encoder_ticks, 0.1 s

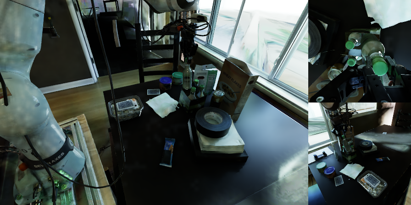R joints 21 30 -8 -87 -7 112 29, 665 127 287, -3 -19 -98, 20 96 -19, 27. Camera 152 -407 626, 38 66 -65, 86 -51 -1
2284,2392,1956,1063,1971,3317,2377,27

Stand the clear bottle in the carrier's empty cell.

2280,2408,1955,1082,1974,3315,2380,0
